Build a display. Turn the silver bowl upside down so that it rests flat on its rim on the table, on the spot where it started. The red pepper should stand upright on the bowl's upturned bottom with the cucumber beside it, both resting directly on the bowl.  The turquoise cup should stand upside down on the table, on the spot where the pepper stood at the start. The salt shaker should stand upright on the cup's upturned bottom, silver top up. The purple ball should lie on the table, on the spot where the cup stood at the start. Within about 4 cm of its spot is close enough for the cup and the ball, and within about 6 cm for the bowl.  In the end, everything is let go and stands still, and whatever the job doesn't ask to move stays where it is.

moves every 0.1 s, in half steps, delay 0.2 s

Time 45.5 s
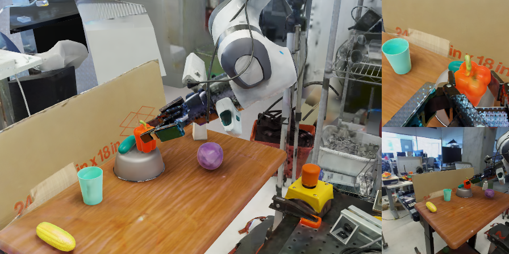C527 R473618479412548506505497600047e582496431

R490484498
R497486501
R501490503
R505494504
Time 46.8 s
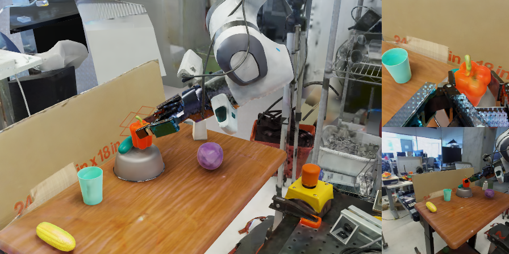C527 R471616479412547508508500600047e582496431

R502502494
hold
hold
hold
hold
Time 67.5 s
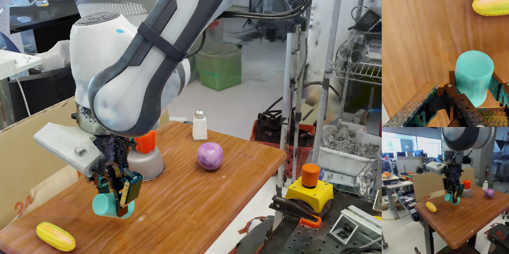C527 R464628423498600506424495565045e551490386

R505488457456506545490
R504490459456506544490
R502494460455506547490
R499498461452506549490
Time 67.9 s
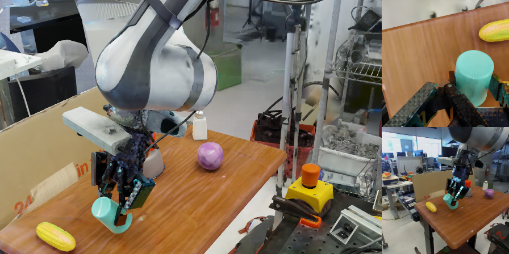C527 R464628414474594479429496570045e558487395

R494506457450506550490
R490514458448506549490
R485518465456506545490
R483522470462506539490
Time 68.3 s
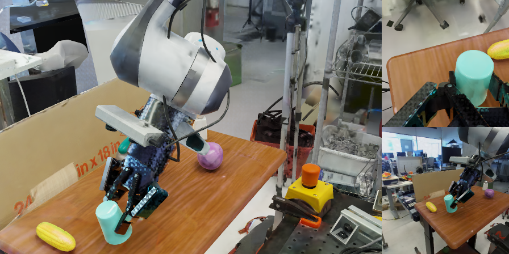C527 R465627407451576457432498574045e562488405

R482518480474506529490
R479514488484504520490
R476504495491504514490
R475498499496504511490
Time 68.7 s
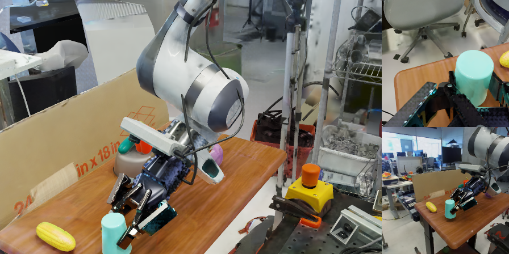C527 R466630403440559446434501575045e563493415

R476494502497504508490
R480496503499504508490
R483496506497504508490
R485498507498506506490
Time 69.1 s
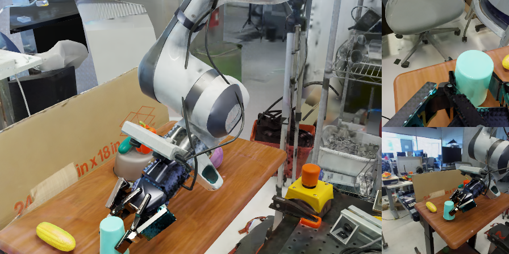C527 R465631402439556445434501575045e562495417

R487500506498504506490
R492502505
R497504503
R499504504
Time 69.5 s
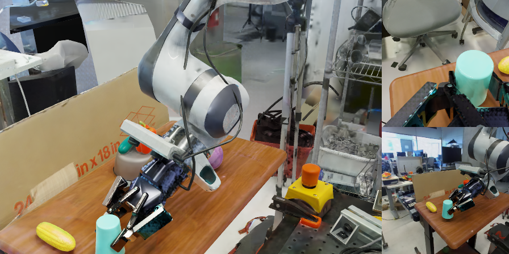C527 R463630402437555445435500576045e562495417

hold
hold
hold
hold
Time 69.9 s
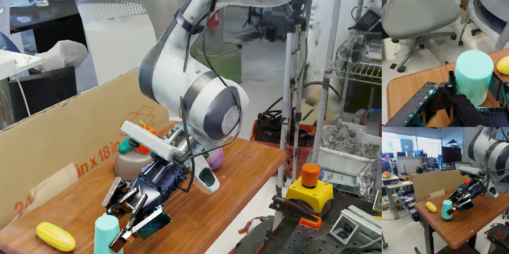C527 R463631402436554445435500576045e561496418

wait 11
R501502498
R501504498
R500508500
R500514500
R497518501
R496522500
